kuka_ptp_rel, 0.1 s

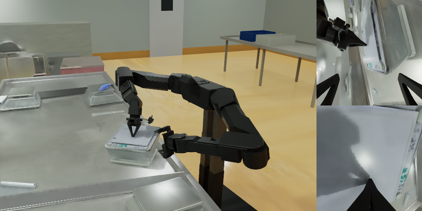R joints -95 39 100 -114 -41 50 44, 487 -96 141, 26 28 -92, 62 68 38, 0. L joints 60 -65 -80 125 -23 -9 17, 438 96 177, 21 -94 -27, -8 26 -96, 99. Torso joints 120. Base. Camera 1083 1244 843, -46 -82 -34, -87 49 0

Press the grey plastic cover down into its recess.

R: PTP_REL {A1 0.95, A2 0.48, A3 -0.47, A4 -0.58, A5 0.46, A6 -0.28, A7 0.70}
L: PTP_REL {A1 0.44, A2 -0.03, A3 0.05, A4 -0.29, A5 0.12, A6 -0.50, A7 0.33}
L: GRIP(100.0)
